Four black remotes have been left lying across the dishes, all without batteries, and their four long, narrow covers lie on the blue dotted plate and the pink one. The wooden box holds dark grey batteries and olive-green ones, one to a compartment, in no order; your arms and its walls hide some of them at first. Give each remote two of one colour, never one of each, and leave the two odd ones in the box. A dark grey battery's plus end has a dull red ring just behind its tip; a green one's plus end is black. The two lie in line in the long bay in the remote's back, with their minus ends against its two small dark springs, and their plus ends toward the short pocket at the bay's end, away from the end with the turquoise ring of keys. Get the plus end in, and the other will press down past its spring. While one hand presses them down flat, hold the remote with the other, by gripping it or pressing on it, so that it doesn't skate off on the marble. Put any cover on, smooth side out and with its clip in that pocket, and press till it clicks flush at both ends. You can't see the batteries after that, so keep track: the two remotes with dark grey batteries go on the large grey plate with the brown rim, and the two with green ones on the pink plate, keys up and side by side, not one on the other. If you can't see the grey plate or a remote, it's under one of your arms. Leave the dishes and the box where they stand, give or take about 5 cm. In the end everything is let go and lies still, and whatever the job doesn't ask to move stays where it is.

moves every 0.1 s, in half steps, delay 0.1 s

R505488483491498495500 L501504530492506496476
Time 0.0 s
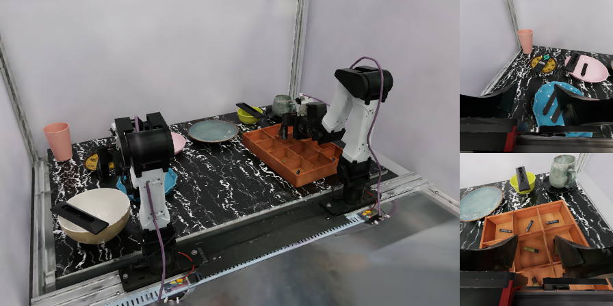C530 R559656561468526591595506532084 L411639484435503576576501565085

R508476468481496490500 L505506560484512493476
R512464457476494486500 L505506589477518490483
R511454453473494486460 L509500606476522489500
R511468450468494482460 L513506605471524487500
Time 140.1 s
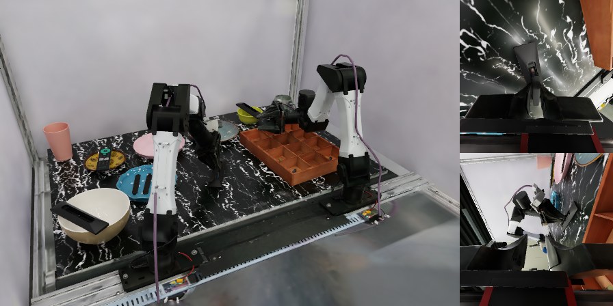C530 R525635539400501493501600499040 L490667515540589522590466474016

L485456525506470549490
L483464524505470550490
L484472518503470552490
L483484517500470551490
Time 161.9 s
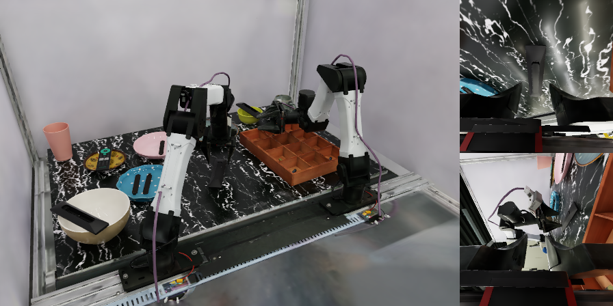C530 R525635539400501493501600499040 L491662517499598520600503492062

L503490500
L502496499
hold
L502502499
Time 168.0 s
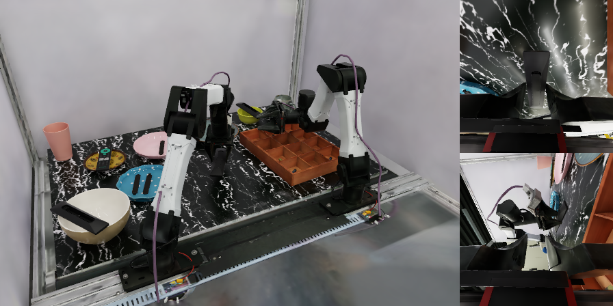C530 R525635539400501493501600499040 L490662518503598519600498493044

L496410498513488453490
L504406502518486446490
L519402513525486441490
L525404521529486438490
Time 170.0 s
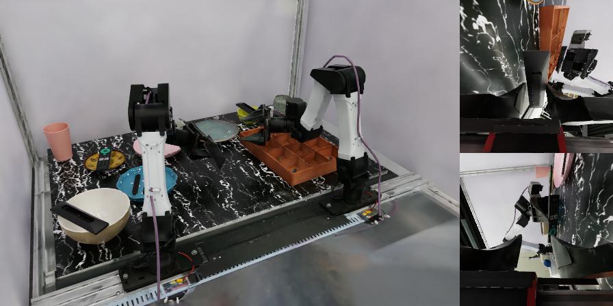C530 R508636526401504512503600498066 L485652521574545550541411518044

R447482486505536506500 L510388512533498461490
R461482496505534506500 L510390512532500466490
R469480500505532506500 L509396511530502470490
R474480500505526506500 L506406508527502476490
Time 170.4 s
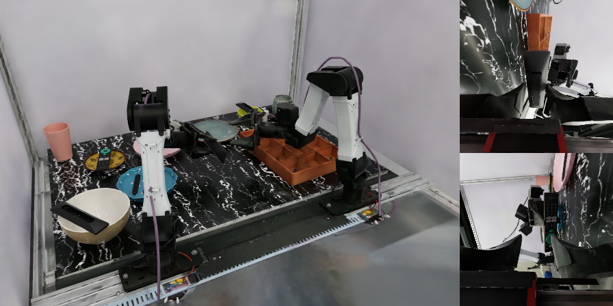C530 R499636521403504523504600499066 L485647523577530557526405515044

R480482501505522506500 L507418505523504481490
R484482500505518506500 L506430501520504484490
R487482497503516507500 L506438501517504486490
R489482496503514507500 L506448498516504487490
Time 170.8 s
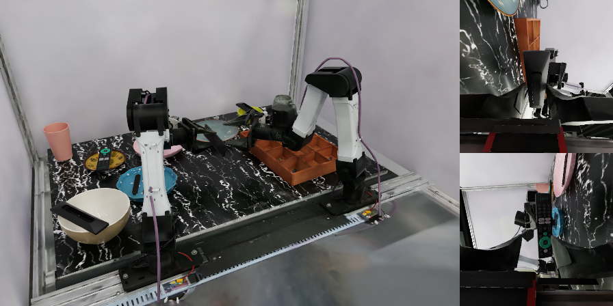C530 R496636521405504531504600499066 L485642524578521559519402510044

R495482497503510507500 L503448500517500476490
R499482498505508506500 L501446502518498465490
R503482500504506505500 L501450502516498466490
R503482497502504506500 L501446502517500476490
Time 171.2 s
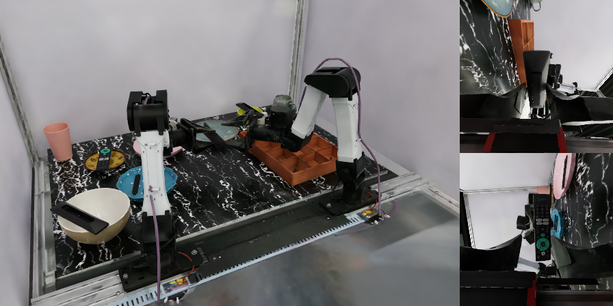C530 R495636521406504534504600499066 L484643524577512562507401511044

R502484496502502506500 L503436500518502488490
R502488493 L504432499521502494490
R501490494 L504444499517504496490
R500488497 L504450499516504497490
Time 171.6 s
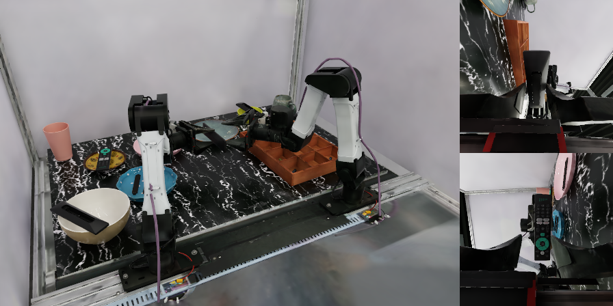C530 R495635520406503535503600500066 L484640525578506563502400508044

R500488500 L504456499513504500490
R500490500 L503462500511502501490
R500496500 L501468502508500501490
L503470503508500501490
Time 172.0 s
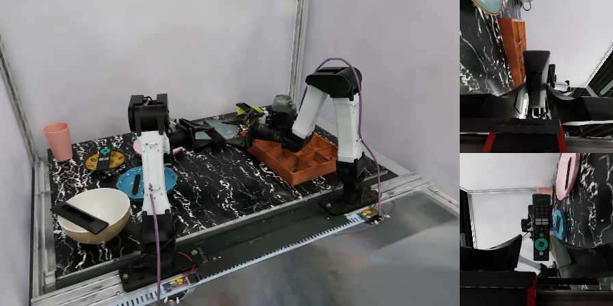C530 R495634521406501535501600501066 L484638524578504562501400506044

L503478503507500502490
L501488504
L501496504
hold
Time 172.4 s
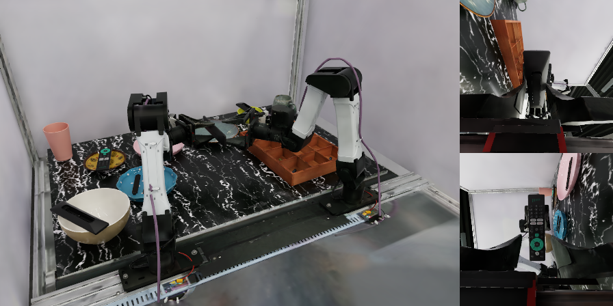C530 R495634521406501535501600501066 L484634524578502562501400502044

L501504502
L501506502
L500506500
L500506500
L500504500
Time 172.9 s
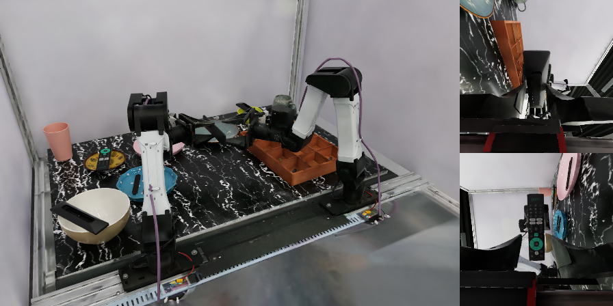C530 R495634521406501535501600501066 L484634524578503562501400502044

hold
hold
hold
hold
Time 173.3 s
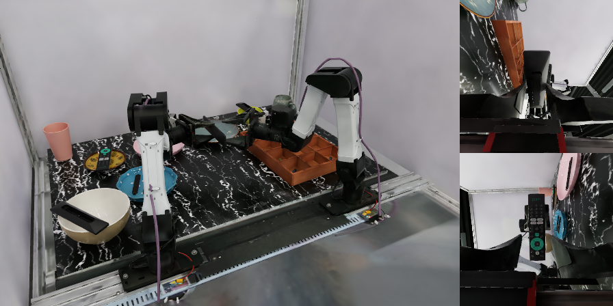C530 R495634520406501535501600501066 L484635524578503562502400503044

hold
R493502495
R487502493
R481502490
R478502492
R483502501
R484502505
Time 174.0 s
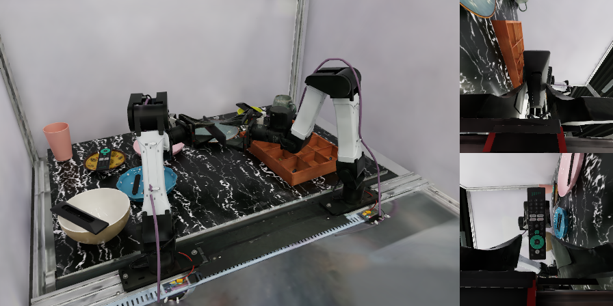C530 R493634517406501533501600501066 L484635524578503562502400503044

R481500508
R479500506
R475500505
R475502507
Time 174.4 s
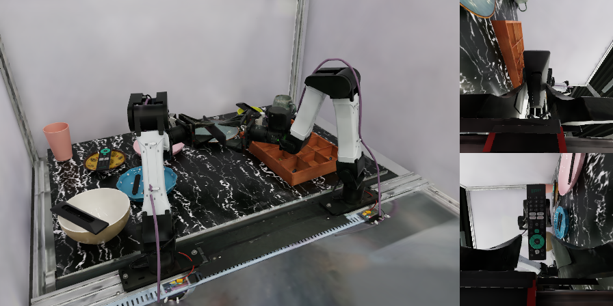C530 R492633516406500533501600501066 L484634524578503562502400503044

R476502509
R480502511
R484502513
R489502514
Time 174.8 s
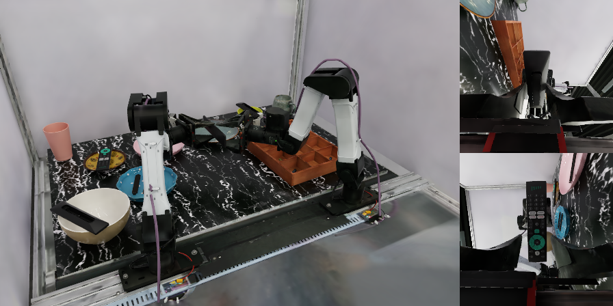C530 R490633515406500534501600501066 L484634524578503562502400503044

R489502514
R490502510
R495504507
R498504504
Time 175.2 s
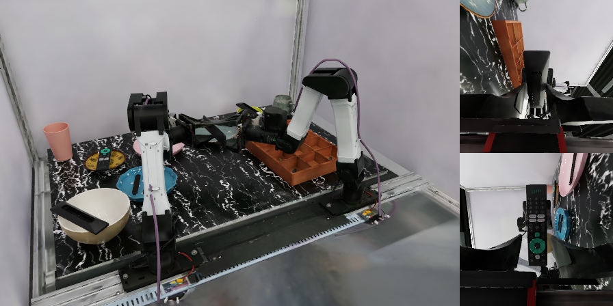C530 R489634516406501535501600501066 L484634524578503562502400503044

hold
hold
hold
hold
